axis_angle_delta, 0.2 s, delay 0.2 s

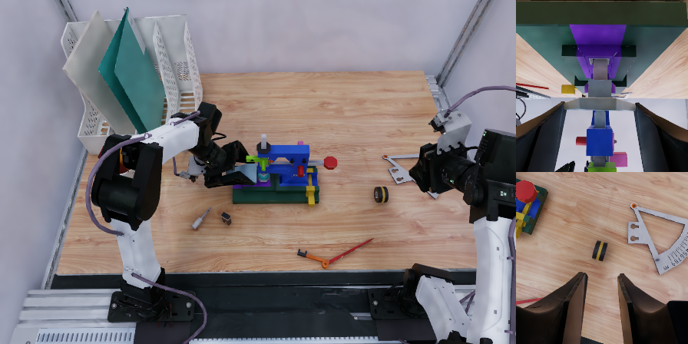R 228 -300 241, 78 25 -57, 33 -94 4, 28. L 330 80 73, -2 -50 -87, 100 -1 -1, 60. Camera -200 51 920, 53 0 -85, -1 -100 -1

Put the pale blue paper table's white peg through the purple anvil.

right gripper: 2.8
left position: -0.1 0.1 -1.8; rotation: -0.96 -0.26 0.00 1.3; gripper: 1.8
